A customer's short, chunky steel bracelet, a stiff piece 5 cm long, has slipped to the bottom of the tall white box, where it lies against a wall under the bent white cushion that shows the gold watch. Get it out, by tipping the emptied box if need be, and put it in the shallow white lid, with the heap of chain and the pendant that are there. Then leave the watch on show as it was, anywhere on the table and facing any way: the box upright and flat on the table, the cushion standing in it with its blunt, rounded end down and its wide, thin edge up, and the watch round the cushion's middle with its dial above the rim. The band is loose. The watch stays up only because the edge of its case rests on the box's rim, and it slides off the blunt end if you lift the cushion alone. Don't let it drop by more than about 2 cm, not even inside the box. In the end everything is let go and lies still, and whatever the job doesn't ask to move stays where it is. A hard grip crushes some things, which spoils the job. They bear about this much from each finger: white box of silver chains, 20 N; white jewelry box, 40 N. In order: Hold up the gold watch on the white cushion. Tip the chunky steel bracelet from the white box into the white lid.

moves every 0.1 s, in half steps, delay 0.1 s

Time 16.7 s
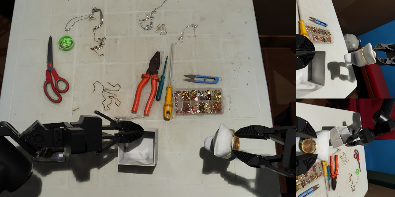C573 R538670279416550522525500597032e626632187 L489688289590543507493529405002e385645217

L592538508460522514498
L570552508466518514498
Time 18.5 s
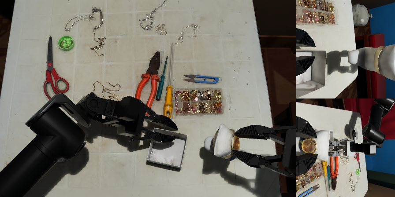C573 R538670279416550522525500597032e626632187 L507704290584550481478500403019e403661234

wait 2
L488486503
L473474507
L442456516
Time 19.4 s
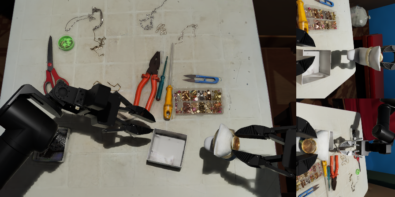C573 R538670279416550522525500597032e626632187 L490692294584550480477500403019e394653232

L456484513
L479492504e498500496
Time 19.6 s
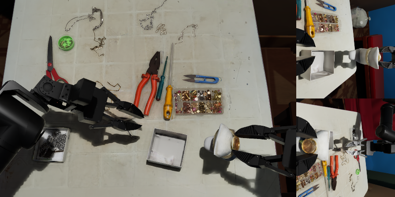C573 R538670279416550522525500597032e626632187 L484689295584550480477500403019e391651232

L492498503e504506496
hold
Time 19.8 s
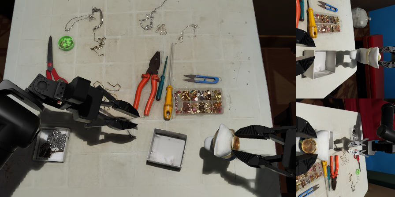C573 R538670279416550522525500597032e626632187 L482688296584551481477500403019e391650231

hold
hold
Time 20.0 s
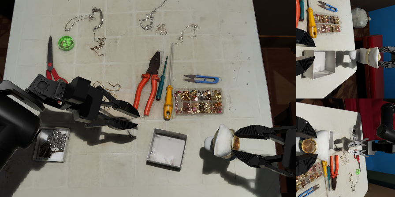C573 R538670279416550522525500597032e626632188 L482688296584550481478500403019e391651231

R490500501498500496490 L485498506
R478500502497500492490 L469496511
R447496502496498483490 L437490523
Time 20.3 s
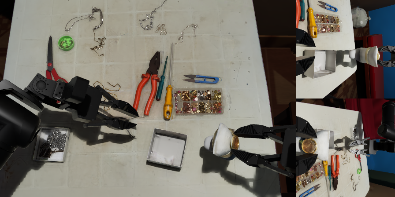C573 R537671279418553522526500597032e628631192 L480688296584550480477500403019e391650231

R427496504495498477490 L416486533
R413494502495496473490 L420488535
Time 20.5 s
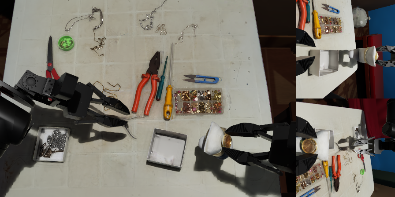C573 R531671280421558521527502596032e630630200 L474687298584550479477500403019e390649231

R413496504495496469490 L432490531
R403498507494496465490e375638735 L454492519
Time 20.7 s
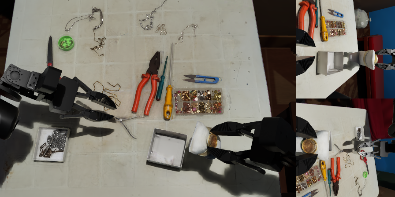C573 R525671281425564520528502596032e631631214 L466686301584550480477500403019e389647232

R381492505497490459490e327610786 L470494515
R371494500499482456490e332516795 L487496507
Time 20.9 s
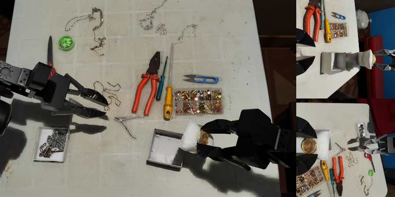C573 R519672282430569520533506594032e624640228 L462685303584550480477500403019e388646232

R376500496502476450490e346430779 L494498503
R410530494503478454490e383432698
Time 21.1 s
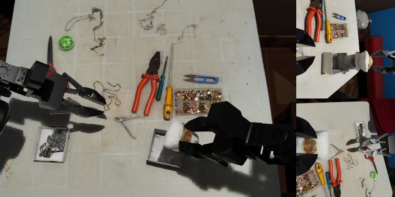C573 R509671283434573518533507594032e614644246 L462685303584550480477500403019e388646232

R452560499504482462490e421456616
R486574500502490480490e470492531
